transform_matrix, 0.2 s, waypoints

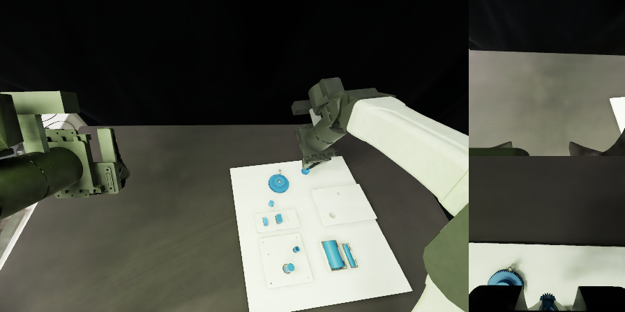R 421 -209 81, 28 3 -96, 10 -100 0, 13. L 333 245 234, 74 -1 -67, -1 -100 0, 72. Camera 142 13 564, 56 -3 -83, -5 -100 0
right matrix: 0.955 0.098 0.279 0.421 0.093 -0.995 0.029 -0.209 0.280 -0.001 -0.960 0.081; gripper: 0.013
left matrix: 0.669 -0.014 0.743 0.333 -0.011 -1.000 -0.009 0.245 0.743 -0.002 -0.669 0.234; gripper: 0.072

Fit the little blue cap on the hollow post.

right matrix: 0.932 0.183 0.314 0.438 0.173 -0.983 0.060 -0.174 0.319 -0.002 -0.948 0.083; gripper: 0.000
